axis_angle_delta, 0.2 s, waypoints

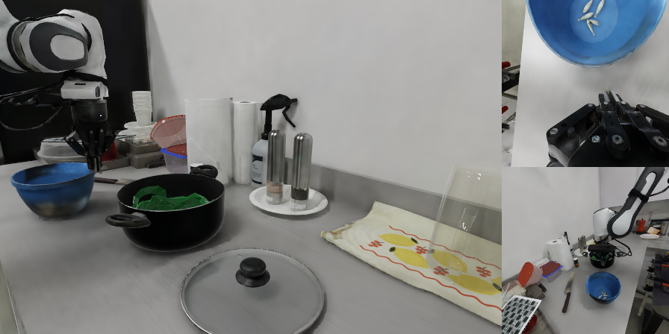R 484 192 143, -3 1 -100, 96 27 -3, 7. Camera 239 -596 368, 68 68 -29, 71 -70 2

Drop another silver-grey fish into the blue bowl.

position: -2.2 3.8 0.5; rotation: -0.17 -0.56 -0.81 3.2; gripper: 0.0
